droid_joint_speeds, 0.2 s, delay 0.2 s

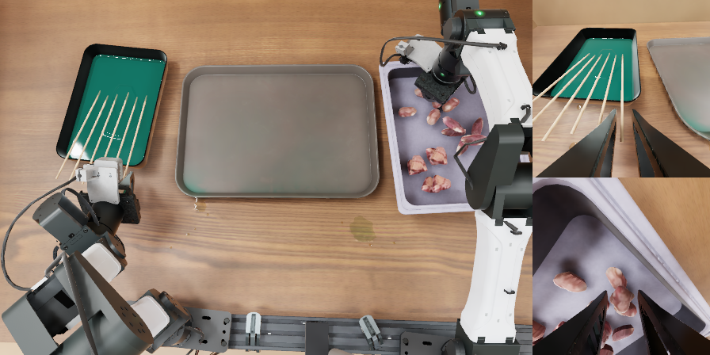R joints 6 144 128 -67 4 -48, 513 -207 40, 12 -5 -99, 80 -59 12, 40. L joints 49 80 12 26 37 30, 260 388 55, 85 3 -53, 4 -100 0, 21. Camera 32 53 880, 29 7 -95, 11 -99 -4

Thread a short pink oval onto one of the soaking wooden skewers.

[0.00, 0.00, 0.01, -0.01, 0.00, 0.00, 0.62, 0.00, 0.00, 0.00, 0.00, 0.00, 0.00, 0.82]
